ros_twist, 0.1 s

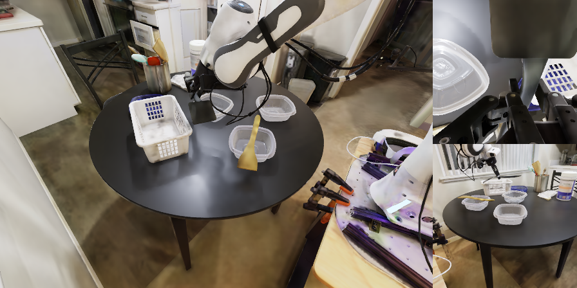R 722 133 175, 48 2 -88, 42 87 25, 24. Camera 251 613 558, 44 -58 -69, -79 -62 2

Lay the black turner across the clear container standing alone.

twist: {linear: {x: 0.005, y: -0.140, z: -0.004}, angular: {x: 0.04, y: -0.04, z: -0.05}}
gripper: {position: 0.000}
